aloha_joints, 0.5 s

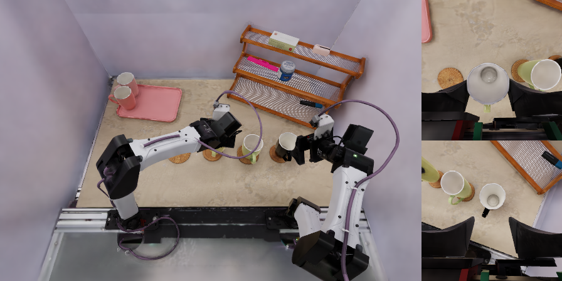R joints -30 50 46 -49 -36 -37, 226 -336 177, 71 26 -66, 34 -94 -1, 85. L joints -56 105 81 -34 -30 -39, 298 -20 125, 66 -11 -74, -15 -99 1, 81. Camera -109 11 851, 48 -1 -88, 0 -100 0
[-0.978, 1.826, 1.407, -0.591, -0.519, -0.680, 0.95, -0.517, 0.865, 0.800, -0.854, -0.629, -0.644, 0.99]

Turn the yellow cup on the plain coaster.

[-0.977, 1.827, 1.432, -0.657, -0.637, -0.791, 0.47, -0.517, 0.865, 0.800, -0.854, -0.629, -0.644, 1.00]
